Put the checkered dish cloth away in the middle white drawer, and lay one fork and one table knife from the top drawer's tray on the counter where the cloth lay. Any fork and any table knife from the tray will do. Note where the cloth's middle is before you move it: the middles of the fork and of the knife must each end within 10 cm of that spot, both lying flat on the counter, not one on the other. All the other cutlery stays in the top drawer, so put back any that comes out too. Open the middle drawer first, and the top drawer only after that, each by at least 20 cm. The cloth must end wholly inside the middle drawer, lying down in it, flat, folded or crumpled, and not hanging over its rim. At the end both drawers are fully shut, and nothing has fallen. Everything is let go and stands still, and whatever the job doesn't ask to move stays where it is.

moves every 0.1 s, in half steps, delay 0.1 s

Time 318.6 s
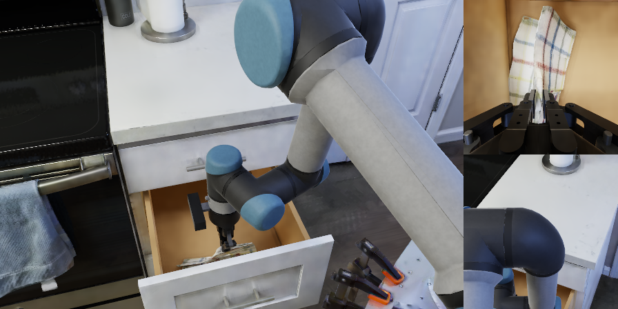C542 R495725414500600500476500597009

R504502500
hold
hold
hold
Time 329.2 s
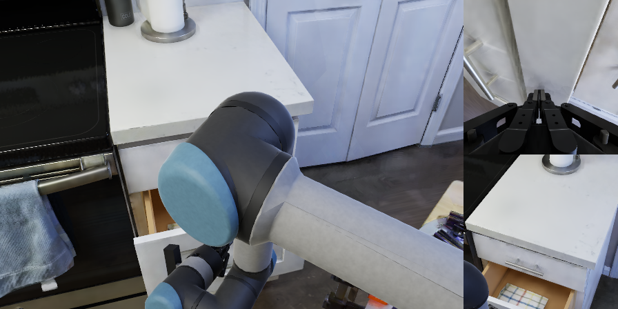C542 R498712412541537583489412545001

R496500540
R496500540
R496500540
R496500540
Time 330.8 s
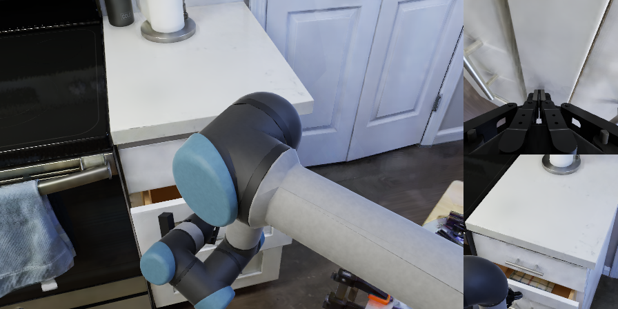C542 R492712436541537583489412545001

R499500526
R499500530
R499500528
R501500526
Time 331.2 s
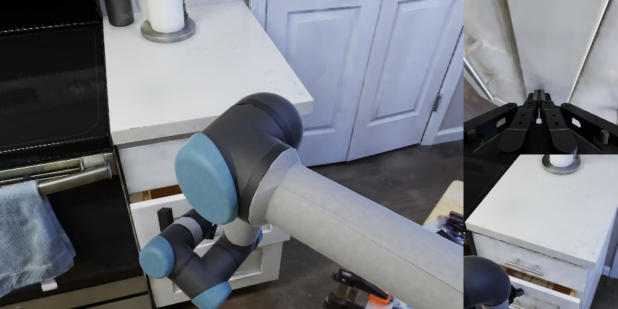C542 R491712439541537583489412545001

R501500524
R502500522
R502500520
R502500520
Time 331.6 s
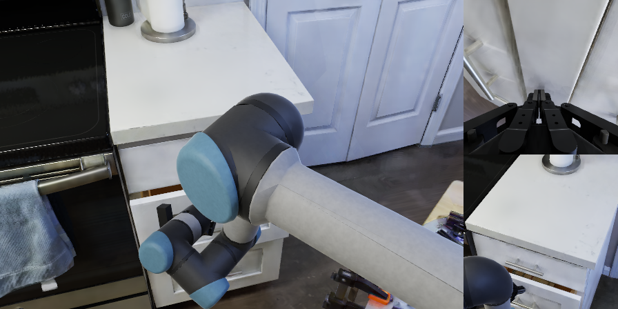C542 R490712442541537583489412545001

R504500519
R504500519
R504500517
R502500516
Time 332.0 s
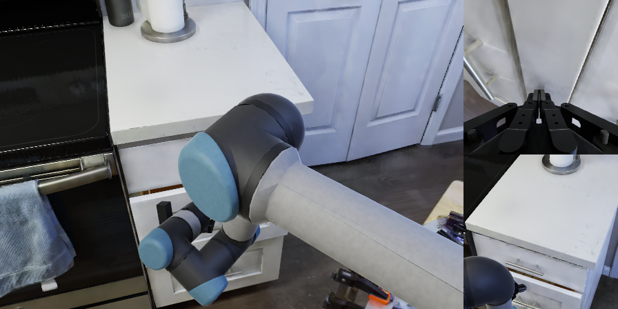C542 R490712444541537583489412545001

R504500515
R504500515
R505500513
R502500514
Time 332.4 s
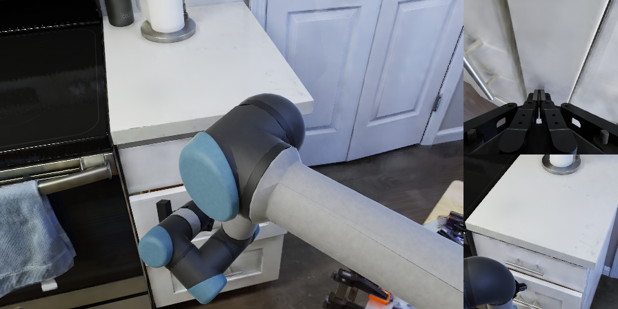C542 R490712445541537583489412545001

R505500513
R504500515498502500499
R505500513
R502500514
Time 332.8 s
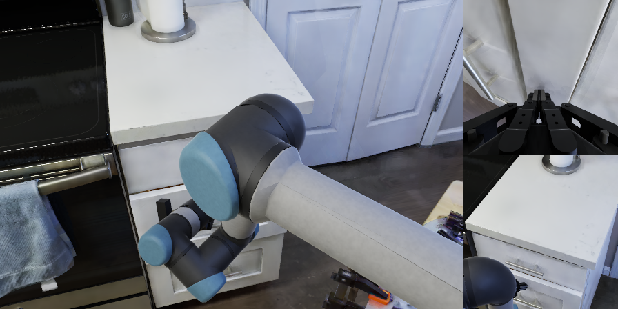C542 R490713446541538583489412546001

R502498514
R502498514
R505498513
R505498513
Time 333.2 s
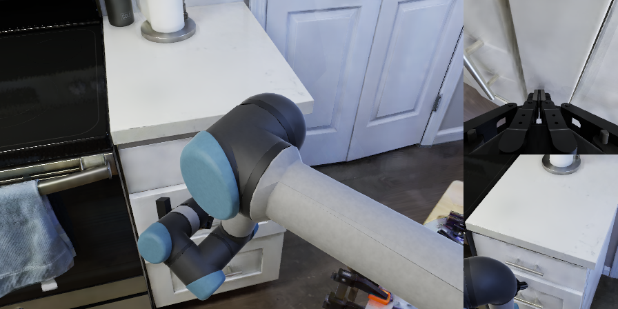C542 R489713447541538583489412546001

R505498511
R505498511
R505498509
R505498509
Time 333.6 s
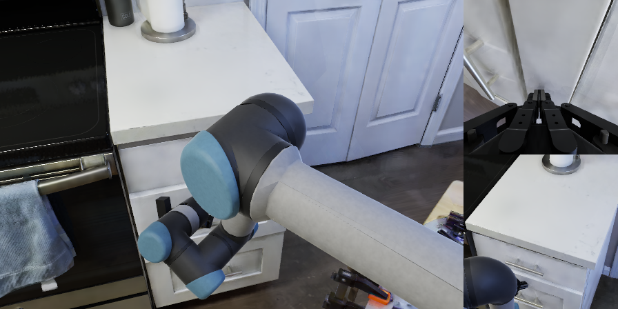C542 R489713447541538583489412546001

R503498506
R502498504
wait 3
R500500504
R499500506
R499498506
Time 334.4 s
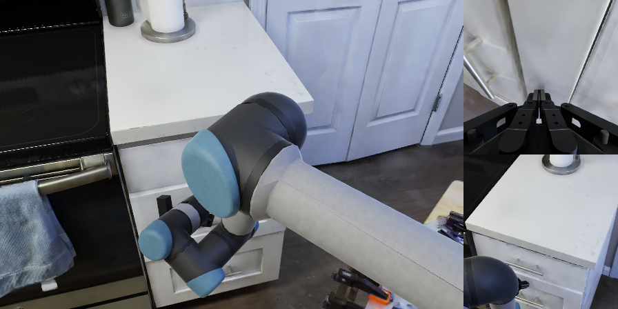C542 R490713448542538582489412546001

R499500506
R499500506
R497500506
R498500504
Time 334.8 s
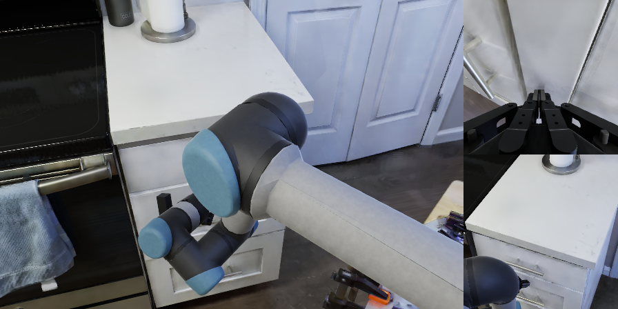C542 R490712450542538582489412546001

R498500504
R499502506
R499502506
R500500500
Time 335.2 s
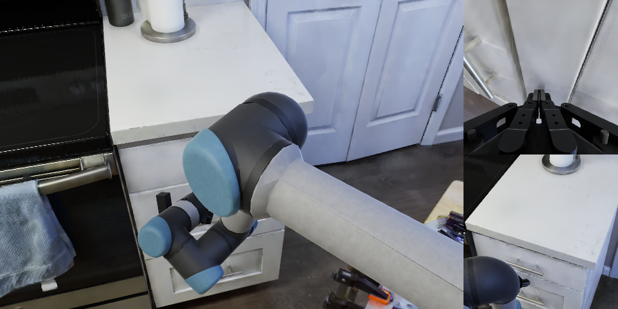C542 R489712450542538582489412546001

R500500500
hold
R503502492
R501500494
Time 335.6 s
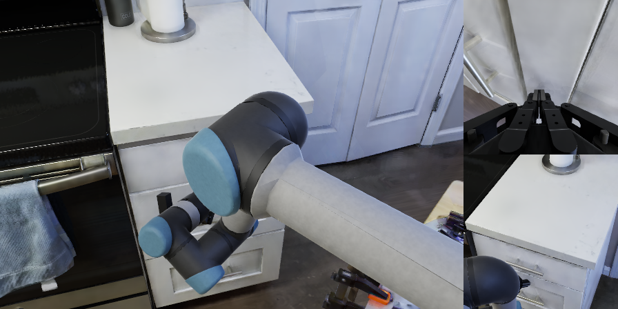C542 R490712450542538582489412546001

R497470470
R494440445
R490416423
R488414422
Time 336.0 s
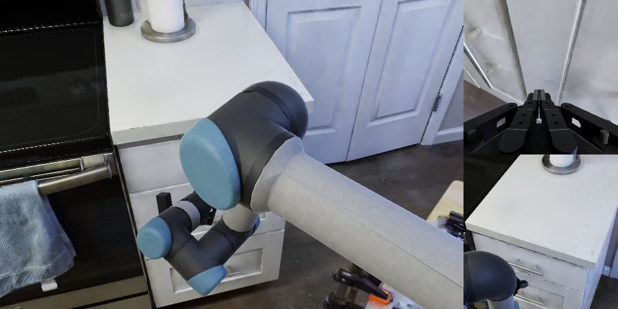C542 R490706444543538582489412546001

R483408434502500498514
R480404446502500498507
R472400481502498500529
R467398509500498502519
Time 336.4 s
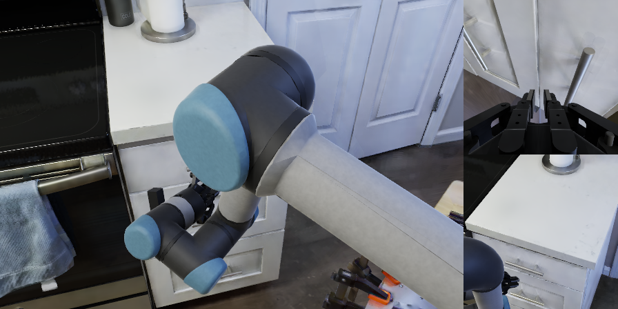C542 R488688434544537582489412546010

R472432517500498500522
R485468506500498500509
R496498496
R496500496
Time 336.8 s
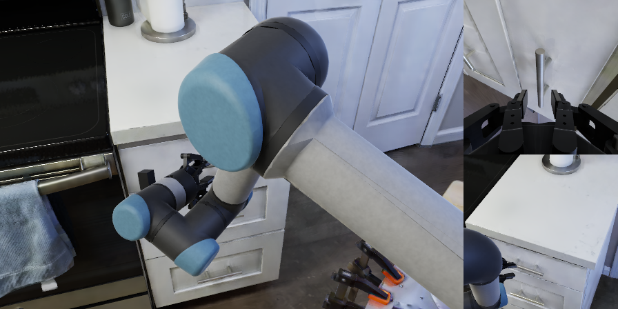C542 R485680437543537582489412546032

R498502496
R498502496
R498502496
R498502496
R498502496
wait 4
R503504510500500500494
R508508521500500500494
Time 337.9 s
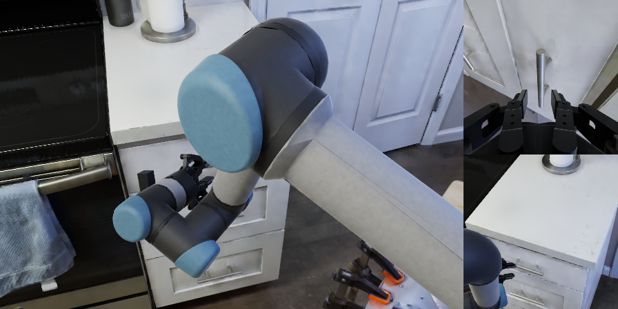C542 R485680436542537583489412546031

R511512529500500500495
R515512532
R514512536
R516512536
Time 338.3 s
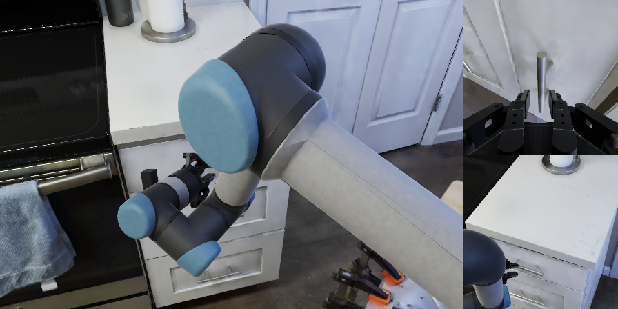C542 R486682441542537583488412546026

R515510534
R513508528
R512506523
R510504517500502500491
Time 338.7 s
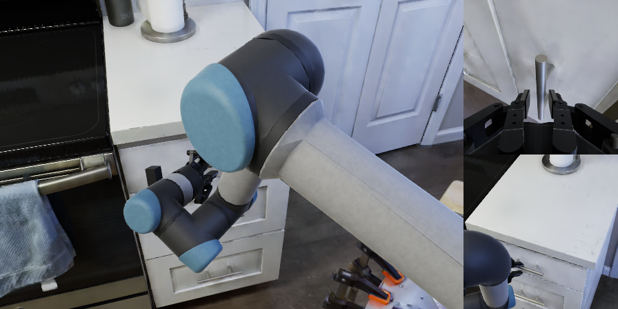C542 R487684444542537583488412546026

R509502511500502500491
R507500509500502500492
R507500509
R507500507
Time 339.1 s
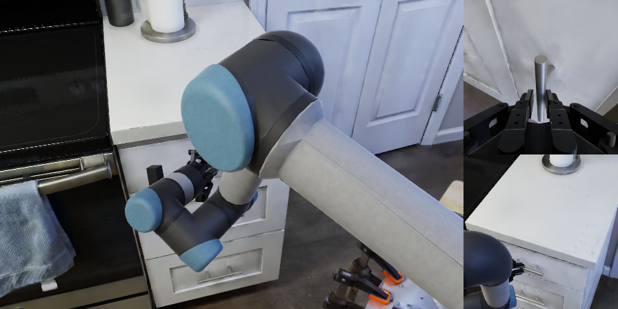C542 R488684445542537583488412545017

R507500507
R506500505
R502500504
hold
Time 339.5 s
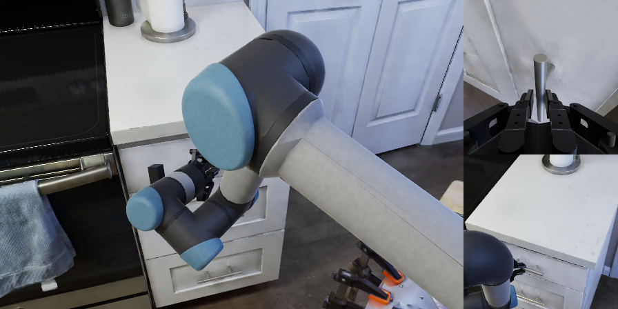C542 R489684446542537583489412546017

hold
R502500500500500500493
R500500500500500500493
R500500500500500500494
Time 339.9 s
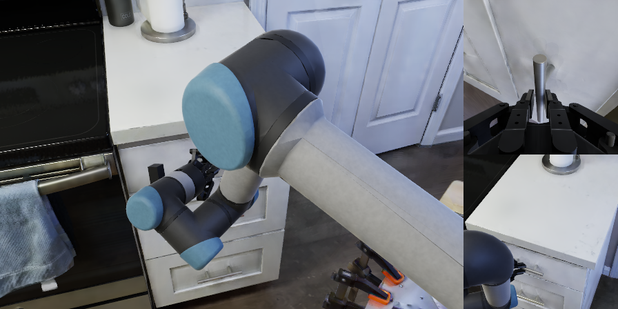C542 R489684446542537583489412546014

hold
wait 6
R503502488500500500488
R507502477500500500488
R510502467500500500488
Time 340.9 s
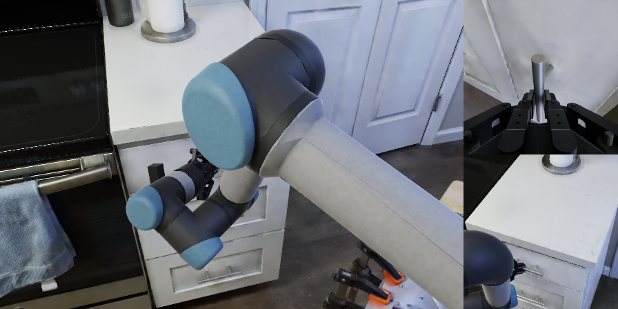C542 R489684445542537583489412545012

R510502463
R510502463
R510502463
R508502463
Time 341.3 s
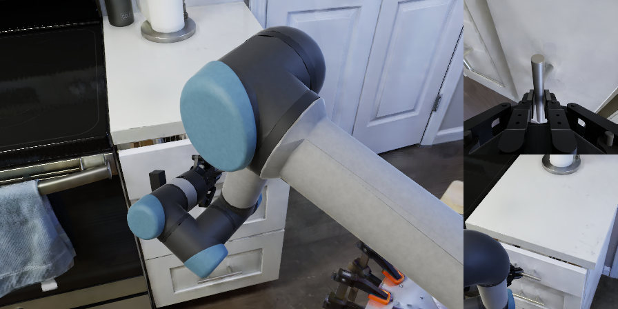C542 R490684440542537583489412545012

R508502463
R508502463
R508502463
R508502463
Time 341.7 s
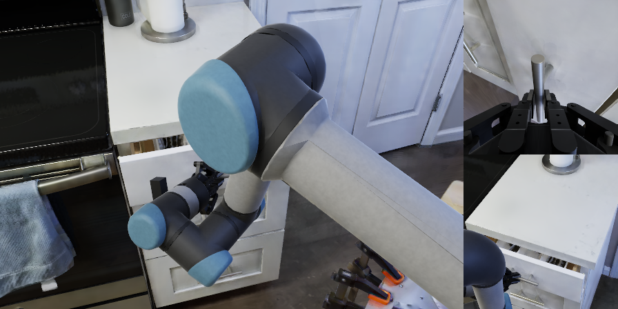C542 R491684434542537583489412545012

R508502463
R508502461
R508502461
R508502461
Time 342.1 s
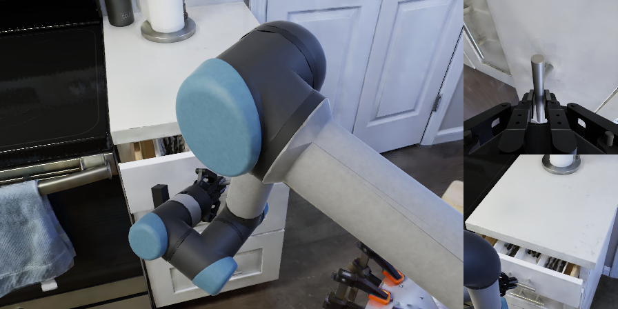C542 R493684429542537583489412545012

R508502463
R508502463
R508502463
R508502461
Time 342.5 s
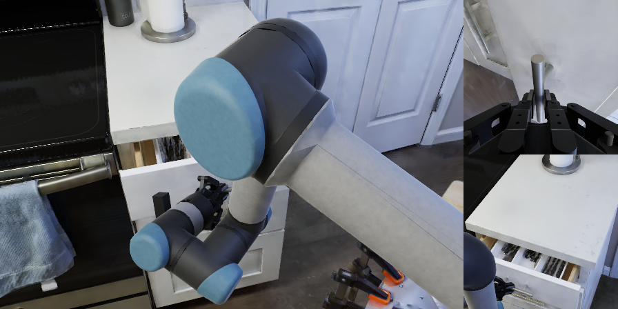C542 R494684423542537583489412545012

R508502461
R508502461
R508502461
R508502461
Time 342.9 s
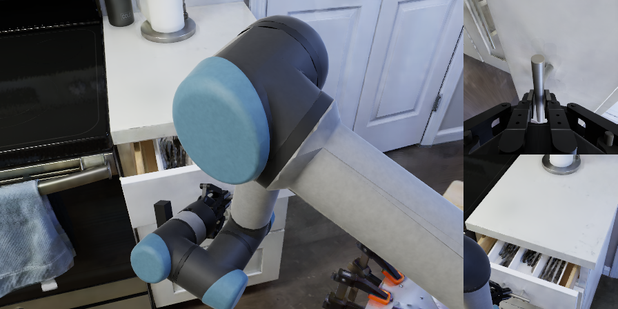C542 R496684417542537583489412545012

R508502463
R508502463
R508502463
R508502461
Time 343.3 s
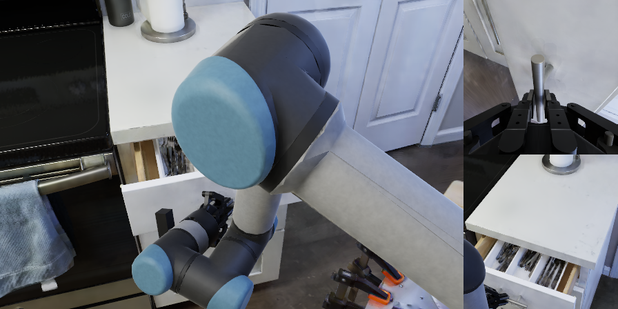C542 R497684411542537583489412545012

R508502461
R508502461
R508502461
R508502461
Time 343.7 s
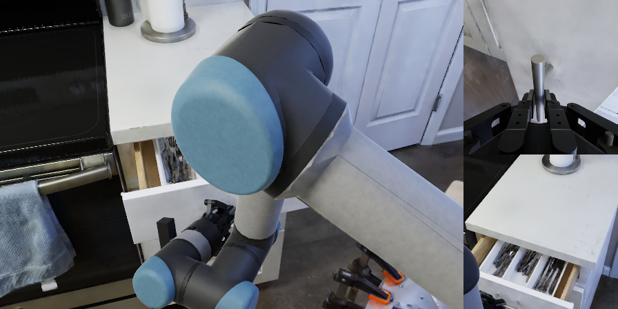C542 R499684406543537583489411545012

R506502460
R506502462
R506502460
R506502460
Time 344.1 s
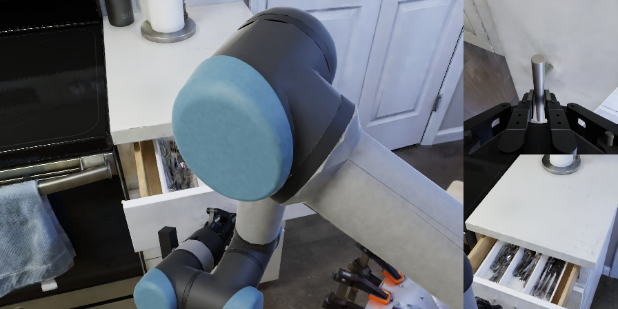C542 R500684399543537583489411545012

R506502458
R506502460
R506502458
R506502460
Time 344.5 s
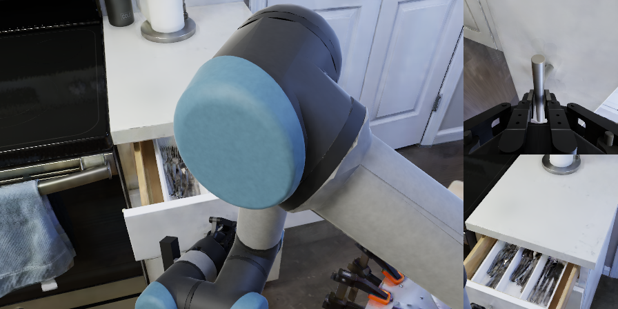C542 R502684394543537583489411545012

R506502460
R506502460
R506502460
R506502458
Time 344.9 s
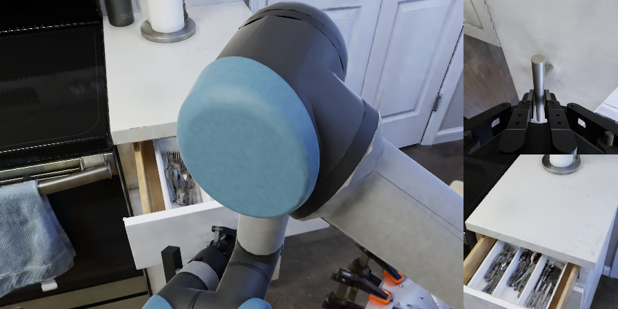C542 R503684389543537583489411545012

R506502458
R506502458
R506502460
R506502458
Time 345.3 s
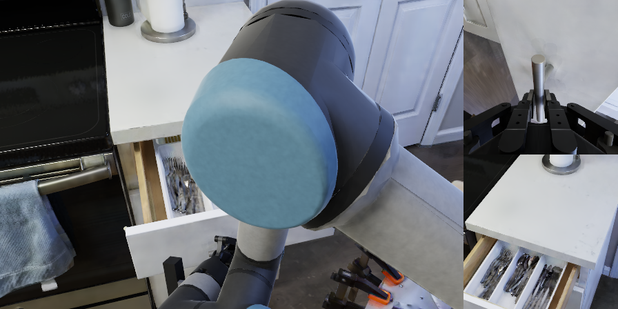C542 R504684383543537583489411545012

R506502460
R506502458
R506502460
R506502458
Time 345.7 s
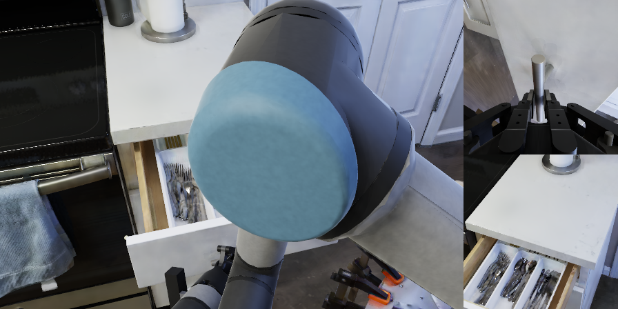C542 R506684377543537583489411545012

R506502458
R504502458
R506502458
R504502458
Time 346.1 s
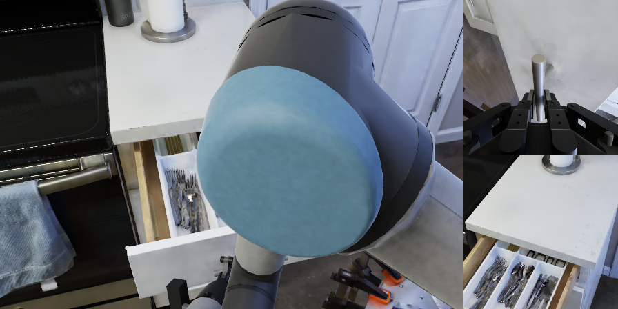C542 R507684371543537583489411545012

R504502458
R503502470498500502517
R500502482498500502517
R497502492498500502517
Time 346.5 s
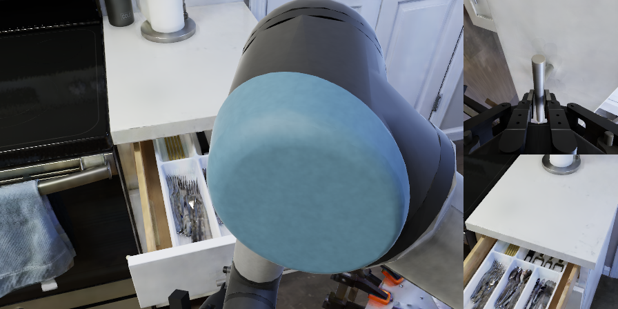C542 R508684367543537582489412545017

R497500494500498500507
R495500493
R497500494
R496500496
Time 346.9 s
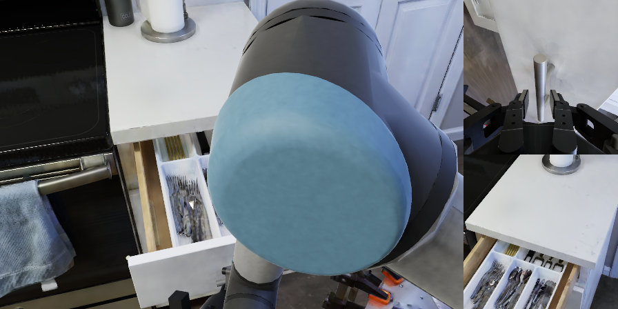C542 R508684366543537582489412546029

hold
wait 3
R495494489
R490490481
R485486472
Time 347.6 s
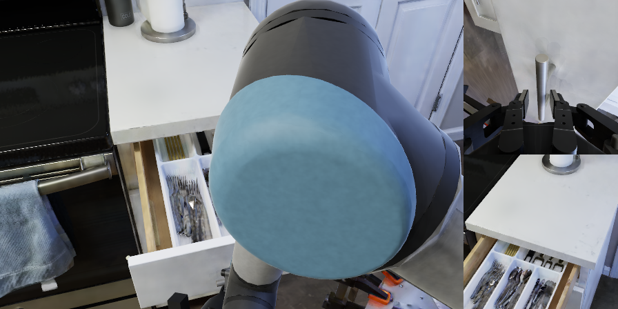C542 R508684365543537583488412546029

R484488476
R490464485488490497500
R492440495477478491500
R496420500469470487500
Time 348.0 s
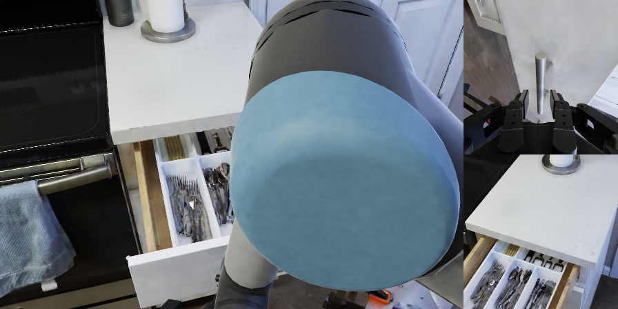C542 R506680361540539583485414548029

R496420502469470485500
R495422506469470485500
R493424511469470485500
R488424521469470485500
